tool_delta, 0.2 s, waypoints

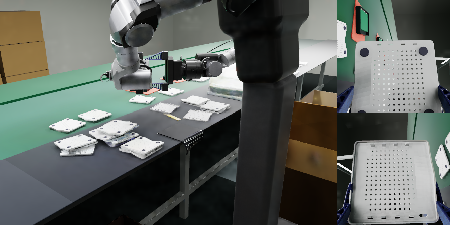R -91 280 1285, -98 -3 -20, 0 99 -11, 101. L -118 281 1291, -3 11 99, 1 -99 11, 101. Camera 454, 0 34 94, 100 0 0

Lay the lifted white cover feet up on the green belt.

R500500500500500500503 L499500500500500500490
